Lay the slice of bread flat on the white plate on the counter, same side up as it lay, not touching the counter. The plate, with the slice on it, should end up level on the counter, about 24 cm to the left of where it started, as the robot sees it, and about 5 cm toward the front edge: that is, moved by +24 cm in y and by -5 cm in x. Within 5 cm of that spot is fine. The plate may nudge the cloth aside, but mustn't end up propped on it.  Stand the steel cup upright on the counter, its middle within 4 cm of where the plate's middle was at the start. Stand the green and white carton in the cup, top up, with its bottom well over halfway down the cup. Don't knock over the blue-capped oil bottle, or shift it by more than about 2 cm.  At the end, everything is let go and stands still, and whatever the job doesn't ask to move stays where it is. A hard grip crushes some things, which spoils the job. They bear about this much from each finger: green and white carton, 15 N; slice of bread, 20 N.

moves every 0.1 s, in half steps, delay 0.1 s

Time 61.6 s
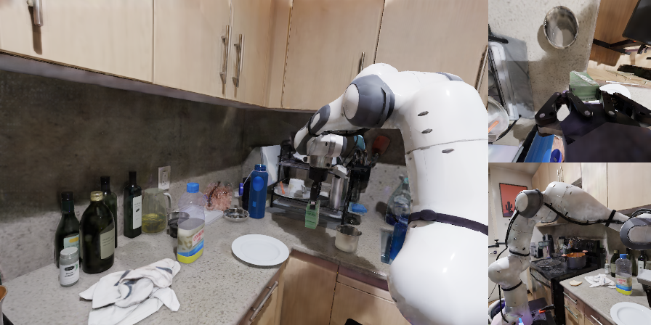C510 R586587492501600501459502409055e581486376

R589484486
R589484482
R587484482
R585486481
R579488481
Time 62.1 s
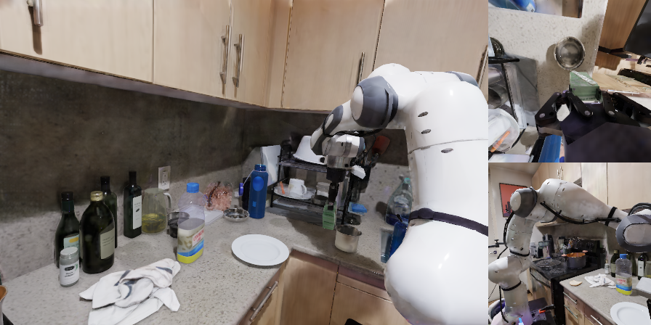C510 R604586491501600501458502409055e585486376

R569490482
R555490484
R535492486
R527492490
R523492491
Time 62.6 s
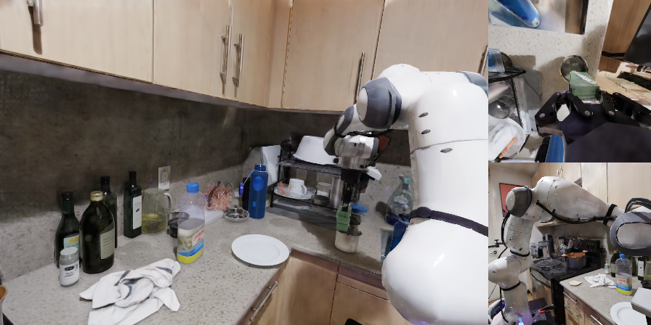C510 R615586490501600501458502409055e588486376

R523492491
R523492491
R521492491
R520492493
R518492493
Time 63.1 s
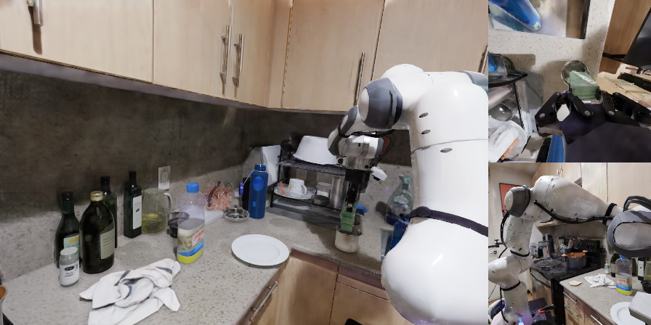C510 R620586489501600501458502409055e589486376

R516494495
R510494495
R506494496
R502494496
R500494496
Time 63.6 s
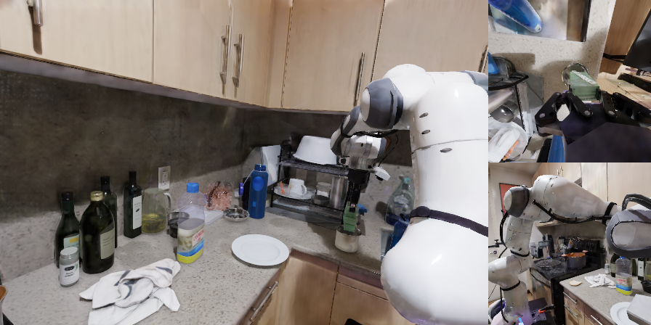C510 R622585488501600501458502409055e590486376

R500496496
R500496496
R502496498
hold
hold
hold
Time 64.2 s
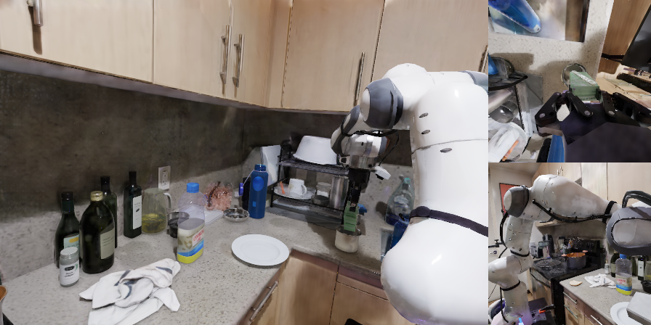C510 R622584488500600500458500409055e590486376

hold
R500504502
hold
hold
hold
hold
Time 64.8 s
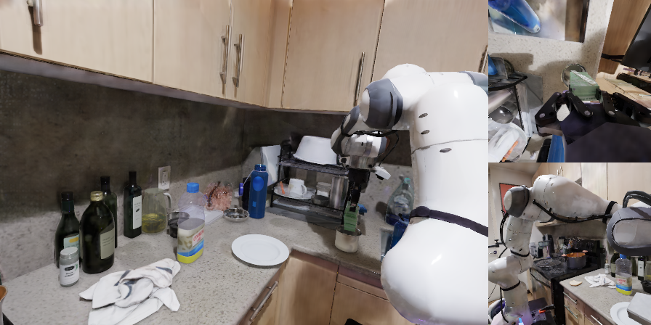C510 R622585488500600500458500409055e590486377

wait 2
R507510508
R513520517
R513550517
R511572515
R507566512
R503566510
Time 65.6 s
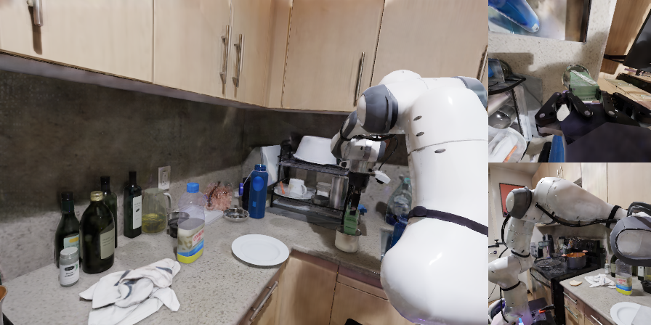C510 R623592489500600498458498409055e590489380

R501558508
R500552506
R498546504
R498538502
R496532500
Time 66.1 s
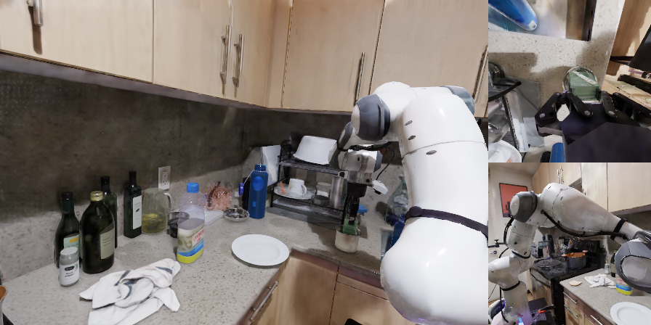C510 R624601490500600498458498409055e590493384

R496526500
R496524500
R496522500
R496520500
R496518500
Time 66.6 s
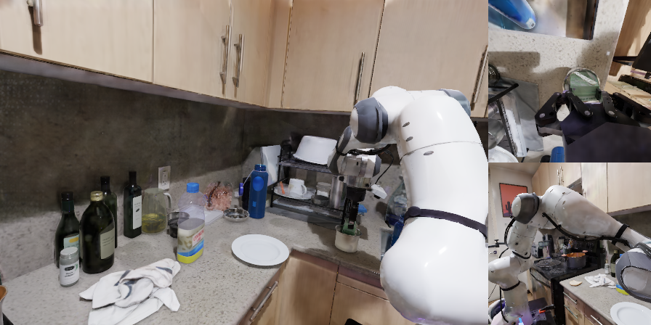C510 R624605490500600498458498409055e590494386

R494518498
R494514498
R494510498
R496506500
R496504500
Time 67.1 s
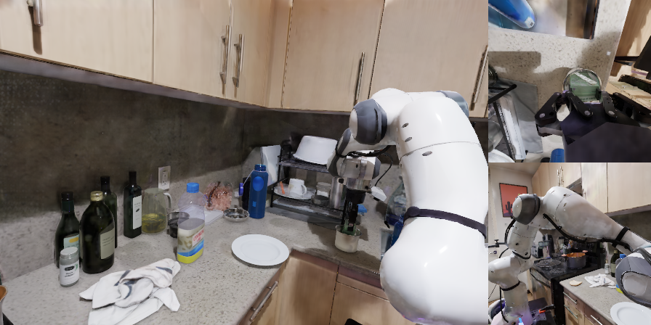C510 R624607490501600498458499409055e590494387

R496504498
R496500496
R496498494
R496494494
R496492494
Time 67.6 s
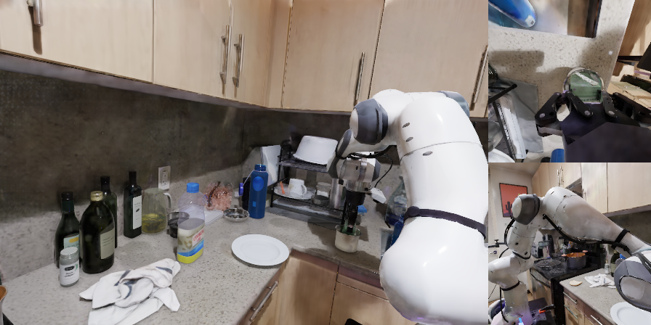C510 R624609491500600500458500409055e590494386

R498492496
R498494498
hold
hold
hold
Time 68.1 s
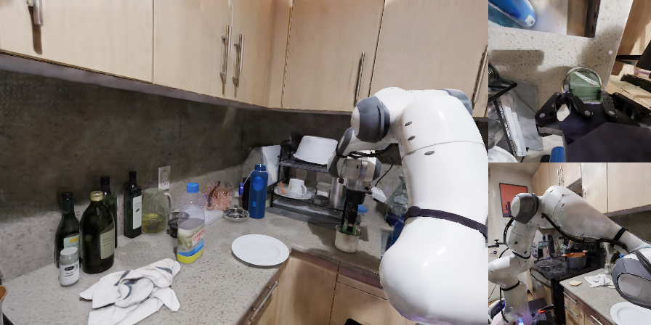C510 R623607490500600500458500409055e590493385

hold
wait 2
R502502500498502500533
R502502500498502500533
R502502500498502500530
R502502500498502500520
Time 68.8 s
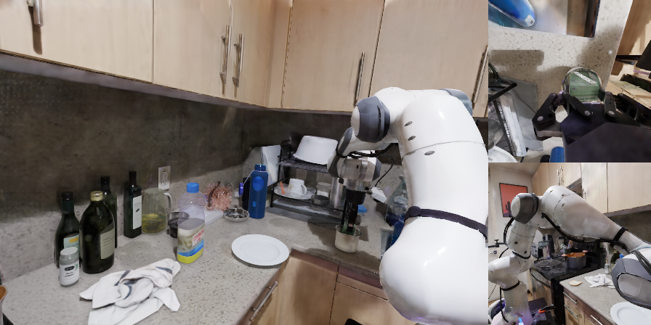C510 R623607490500600500458500409077e590493385

R502502500498500500511
hold
hold
hold
hold
R502500504
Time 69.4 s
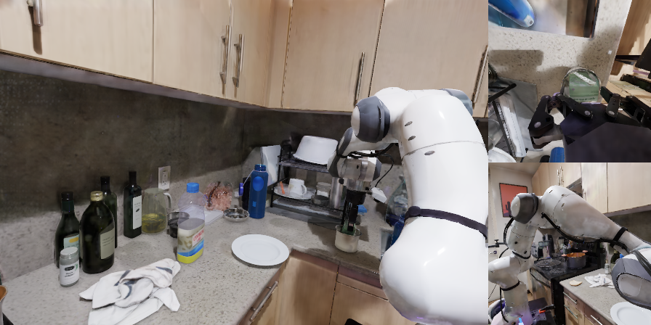C510 R623608490500600500458499409088e590493385

R502500504
R502500504
R502476504
R502452504
R490436493
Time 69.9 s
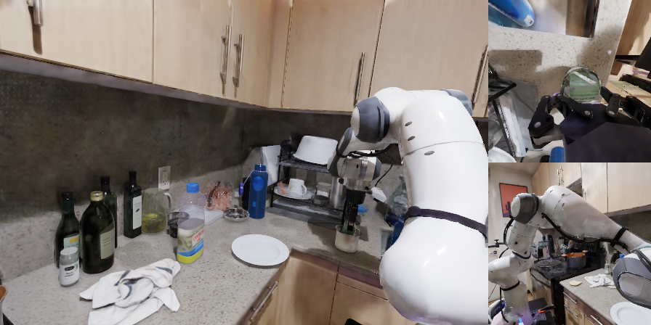C510 R623607490499600499458499409088e590493385

R479430481
R459446455
R438464436
R429482427
R419494417
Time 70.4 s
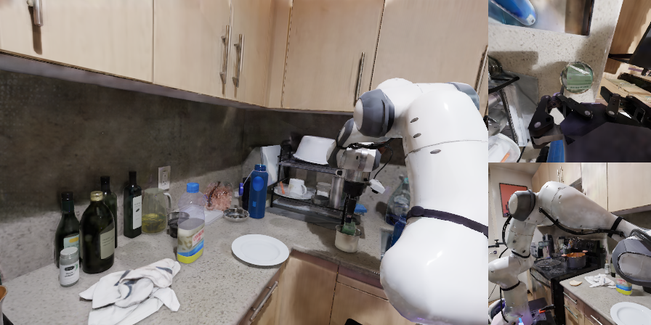C510 R618599489499600499459498409088e589490381

R419496417
R425498421504504496500
R425498419506506496500
R423498417506510496500
R427498419506512496500
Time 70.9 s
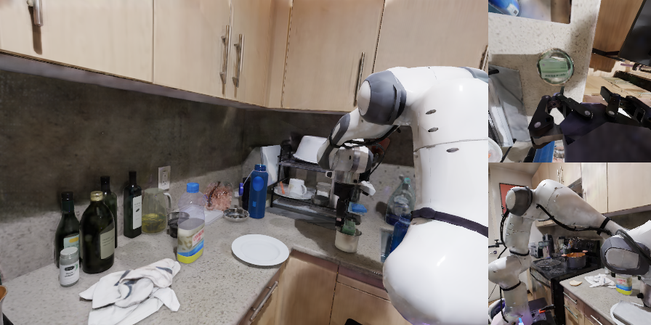C510 R603599477499600497457497410088e586483372

R425500419506514496500
R423502419506518498500
R427502421506518498500
R425504419506520498500
R425504419506520498500
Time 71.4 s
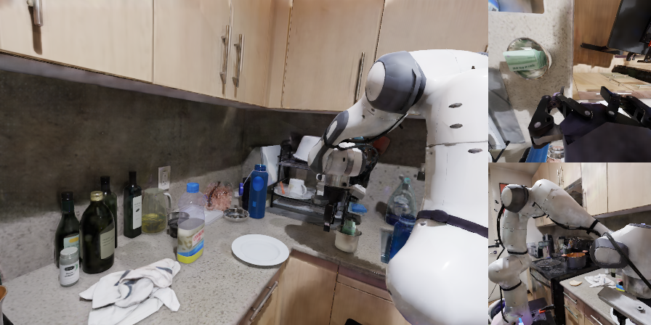C510 R591601467499600497449497414088e585479364

R427504421506520498500
R425504421506520496500
R425506419508520497500
R427506421508518499500
R425506419508520499500
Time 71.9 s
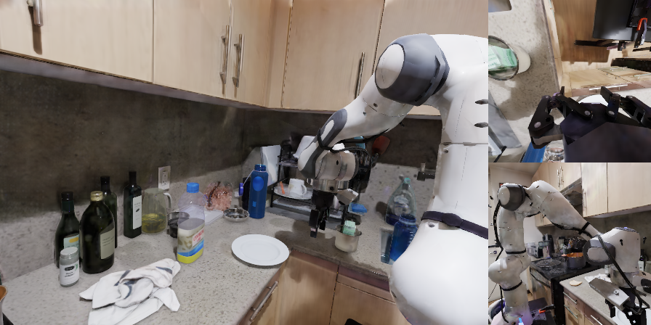C510 R577603456500600497439497421088e584476357

R425506419506520498500
R429504423506520498500
R427506423508520499500
R427506423508520499500
R431506423508518499500
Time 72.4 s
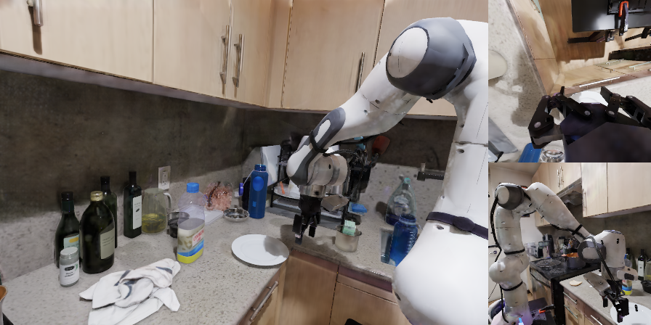C510 R562605445500600497430498429088e584474350

R429506421506518500500
R429508421506520500500
R433508426508520501500
R431508423508520501500
R431508423508520501500
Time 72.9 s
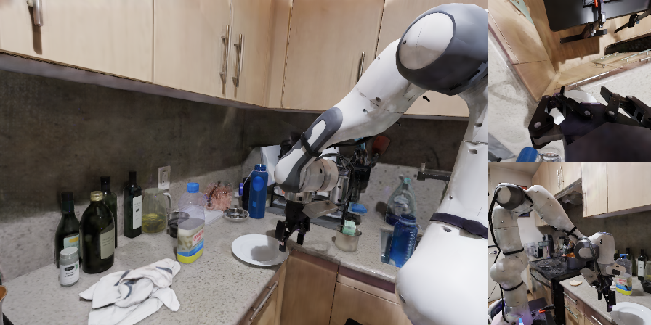C510 R548607434500600497422498437088e583473346

R433508426506520500500
R433508426506520500500
R431508425506520500500
R433508428506520500500
R433508426506520500500
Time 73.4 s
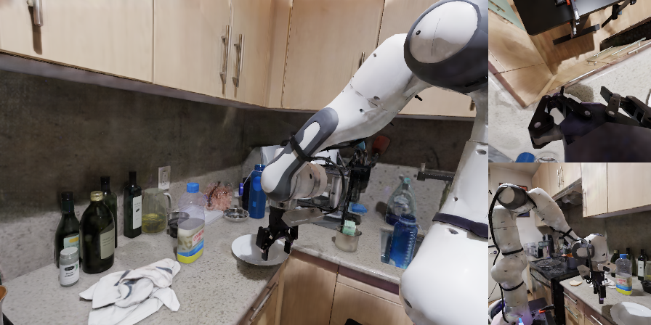C510 R534609423501600497415499447088e581472343

R433510426506522500500
R435510428506520500500
R435510428506522502500
R435512428506522502500
R436514430506520502500
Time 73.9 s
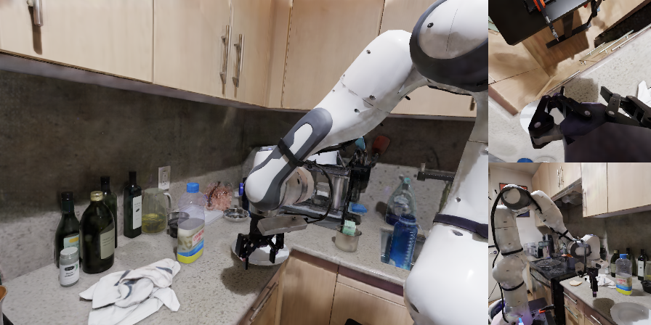C510 R520610412501600497410500457088e579472341

R434516430506520502500
R432518430504522502500
R434520434504522502500
R432522434504522500500
R428522435502520500500
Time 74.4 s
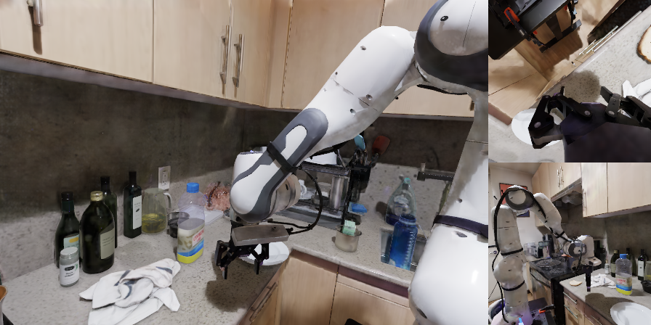C510 R506612399501600498405500470088e576473340

R428522439502520500500
R426522443504520500500
R424522443504520500500
R427522445504520500500
R426522443504520500500
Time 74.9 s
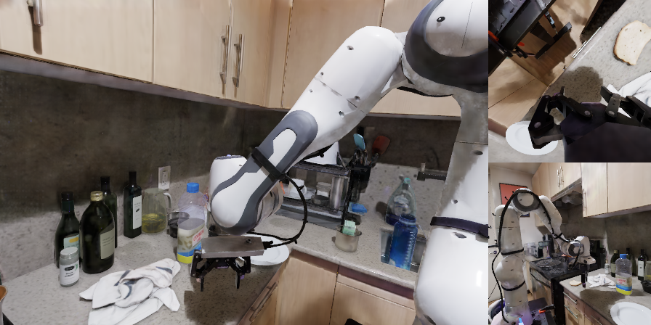C510 R492614388501600498402500482088e570474341

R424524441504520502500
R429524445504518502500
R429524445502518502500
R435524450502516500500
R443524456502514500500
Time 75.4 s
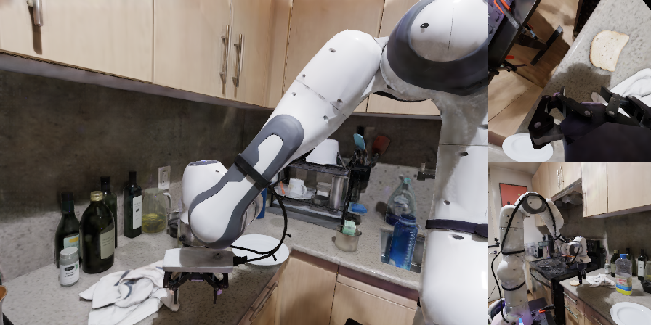C510 R479616378500600498400500493088e564476344

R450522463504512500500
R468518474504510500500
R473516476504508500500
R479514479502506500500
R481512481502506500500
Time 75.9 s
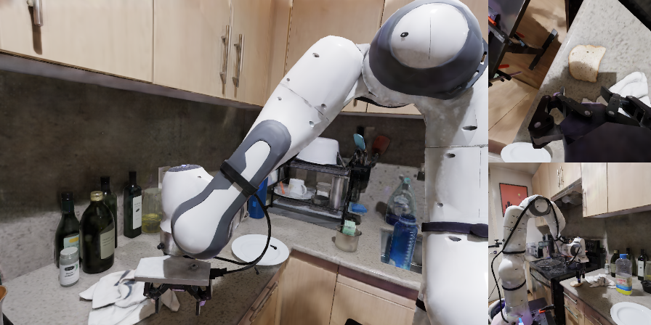C510 R472618373500600499400500499088e559478346

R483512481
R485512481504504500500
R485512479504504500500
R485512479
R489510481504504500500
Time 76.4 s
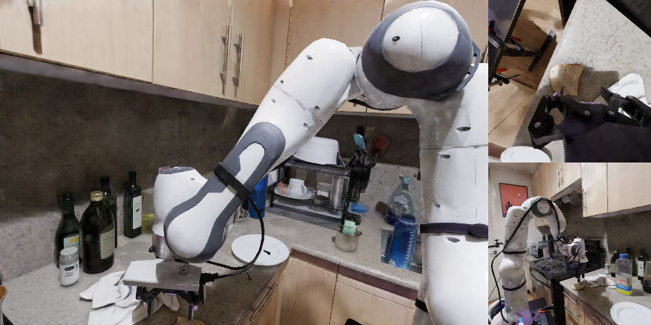C510 R468619370500600498400500502088e557479347

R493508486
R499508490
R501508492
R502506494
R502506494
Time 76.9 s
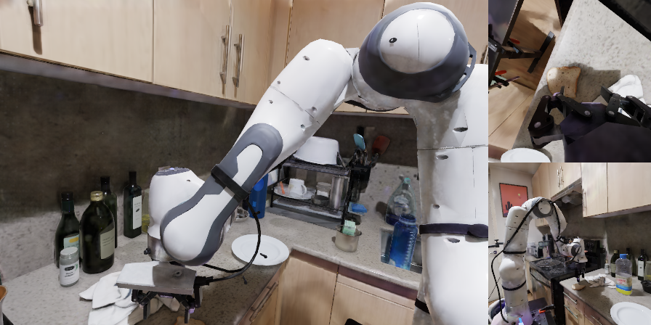C510 R467619370500600499400500504088e556480347

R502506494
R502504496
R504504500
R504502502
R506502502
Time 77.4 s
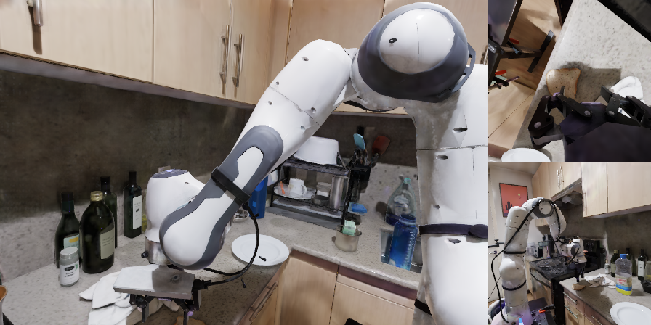C510 R467620369500600500400500504088e556480347

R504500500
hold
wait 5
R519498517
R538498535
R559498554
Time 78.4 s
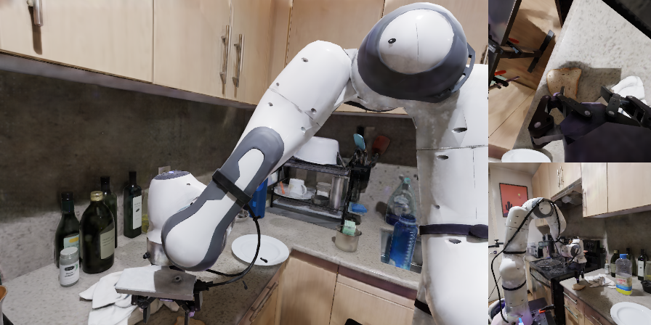C510 R468621370500600500400500505088e556479347

R570496565
R565492556
R551502541
R539514525
R524526504496496502500
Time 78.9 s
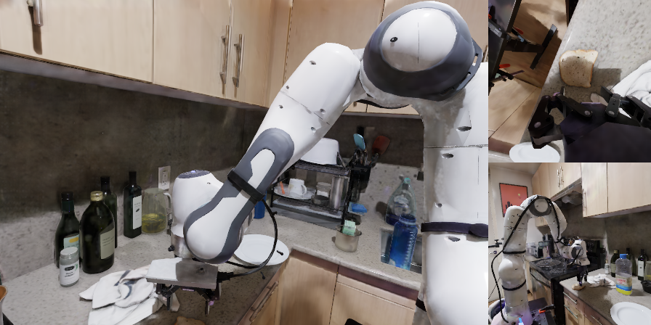C510 R478622380500600502400500505088e559478347

R514532493496496500500
R507532486496496500500
R501528490
R497528490
R495526490
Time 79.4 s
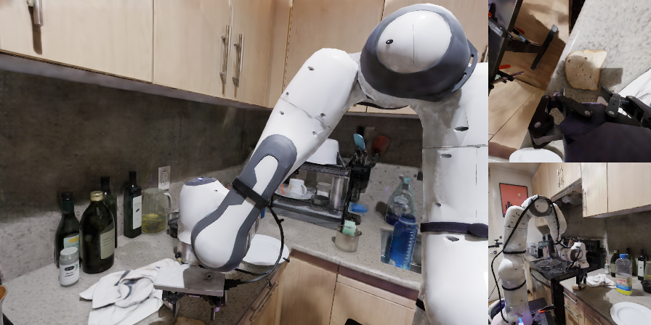C510 R481626378500600501400500505088e559479348

R495524490
R495526490
R495526490
R497524492
R496518494
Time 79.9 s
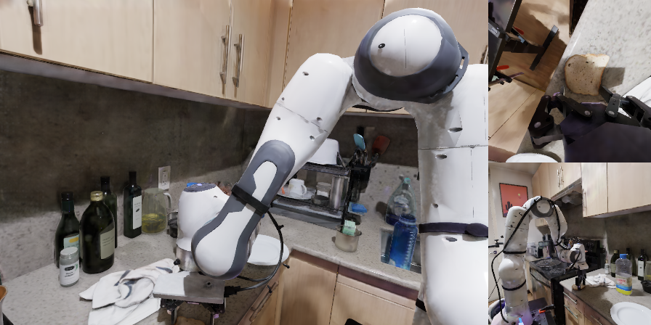C510 R481629376500600500400500503088e557480349

R496514498
R496510500
R496510502
R496508502
R496508502
R496506502
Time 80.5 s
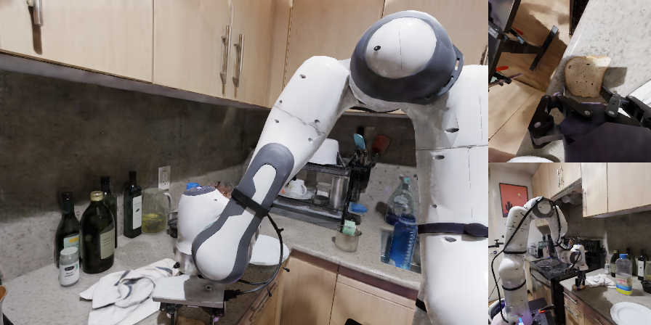C510 R481630376500600500400500503088e557480350

R496504502
R496502502
R496500502
hold
hold
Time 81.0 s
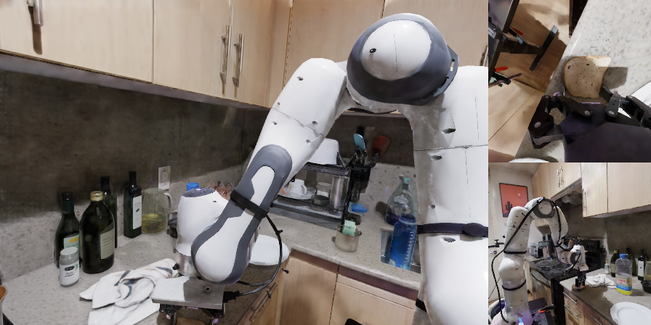C510 R480631376500600500400500504088e556481350

hold
hold
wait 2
R502500498500500500494
R502500498500500500494
R502500498500500500495
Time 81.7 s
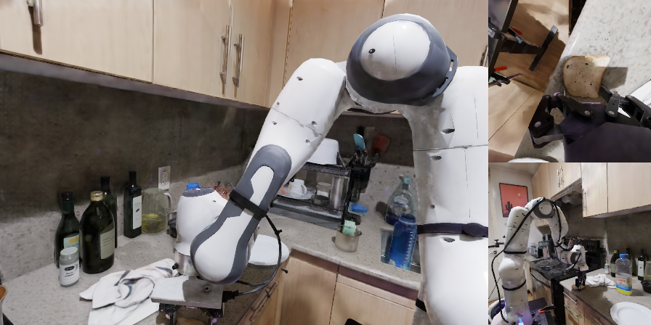C510 R480630376500600500400500504082e556481350

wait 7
R504482504
R507466508500502500500
R518444529500506500500
R531424550500510500500
R542424571498512500500
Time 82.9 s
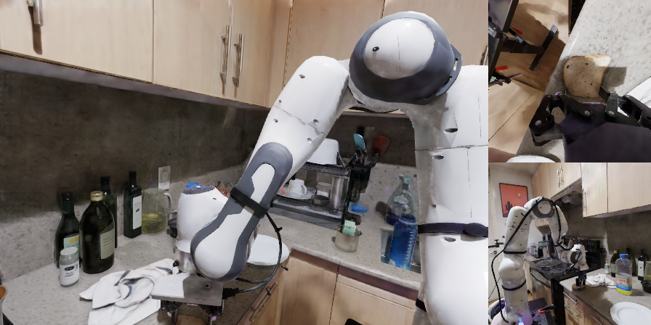C510 R481627379500600501400500506082e558480349

R549432581498510500500
R544452567
R546470567496504500500
R546482567496504502500
R546488569496504502500
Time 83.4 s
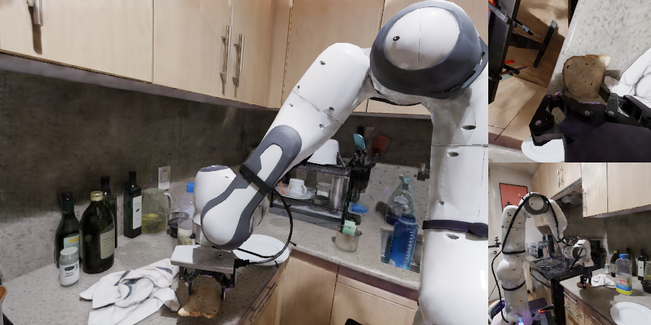C510 R488620393501600502401500513082e564477348

R547490577496506502500
R545488581496506502500
R541488581496506502500
R539490585494506502500
R539492585494506502500
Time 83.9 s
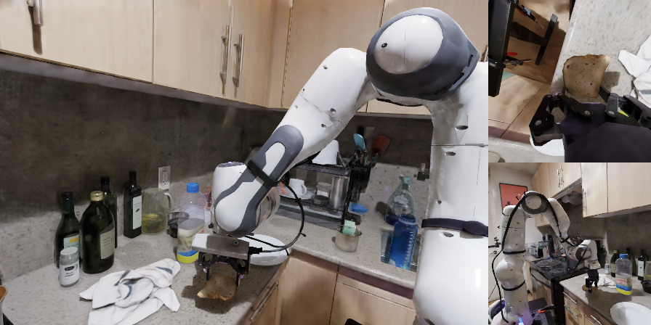C510 R497619407501600502402501518082e566477351

R537496585494506502500
R537498587494506502500
R537502587494506504500
R535502586494506504500
R534502588494506504500
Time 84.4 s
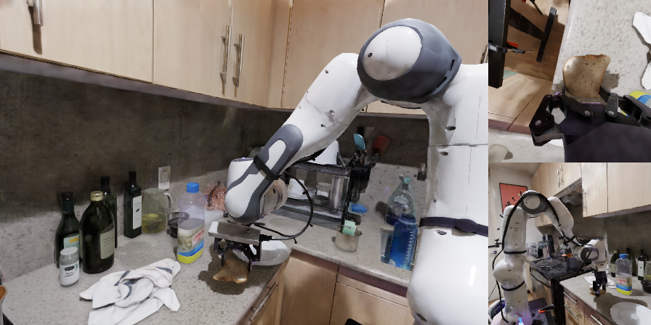C510 R506618424501600503403500525082e568478355

R534502588494506502500
R533502586494506502500
R532502588492506503500
R532502590492506503500
R532502590494506504500
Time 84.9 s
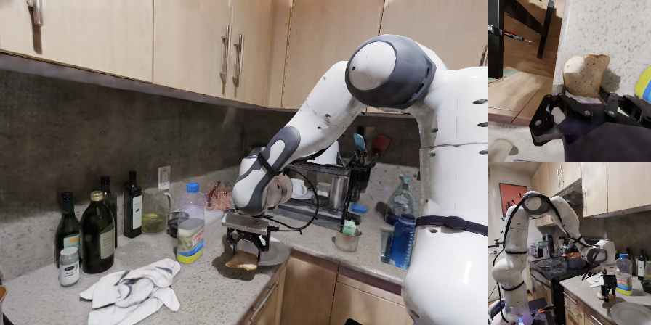C510 R515618439502600502405501532082e568480361

R532504592494506504500
R532504592494506504500
R532504590494504504500
R529508586494504504500
R527514582494504506500
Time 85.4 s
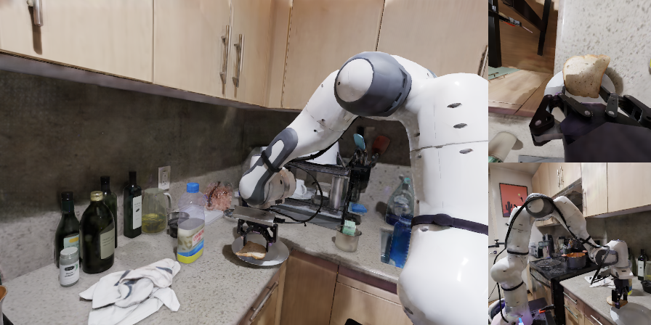C510 R523618455502600502407501537082e568484369

R523518576494504506500
R520522569494504506500
R516520561494502506500
R507514545494500506500
R504510538496500506500
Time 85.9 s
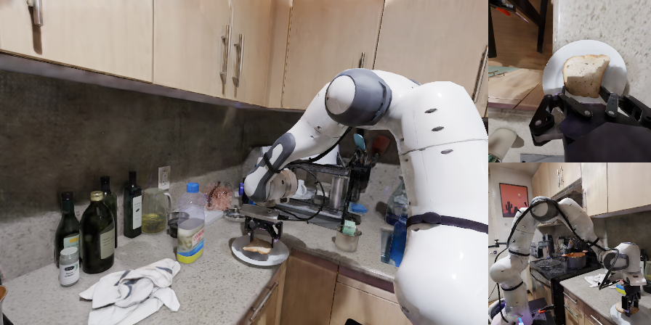C510 R529621466502600502409502541082e567488375

R502506532496500506500
R502504530496498506500
R502504528494498506500
R502504526494498506500
R502504526494498506500
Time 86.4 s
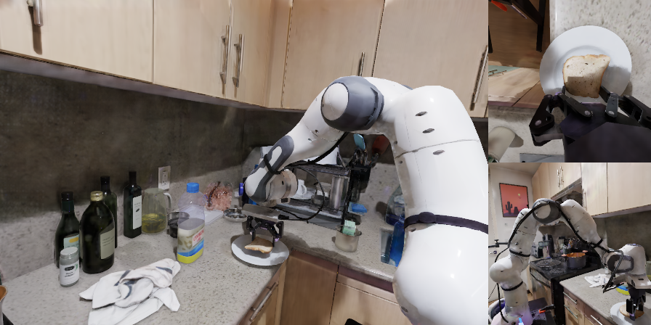C510 R530622471503600502410502543082e567491378

R502504526496498506500
R501504522496498506500
R499502516496498506500
R495500512496498506500
R495500508495498508500
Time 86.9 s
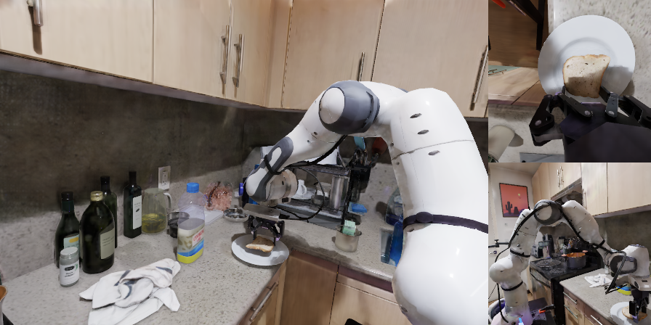C510 R531623473503600502410502544082e567492380

R493498508495496508500
R496498506496496506500
R496500506496496506500
R496500504
R496502502
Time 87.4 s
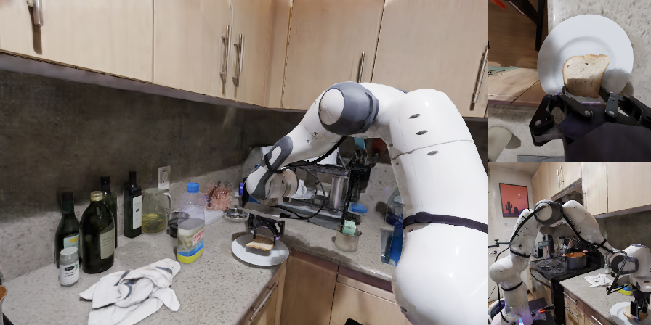C510 R531623474500600500410500543082e567493380

R496502500
R496500498
hold
hold
hold
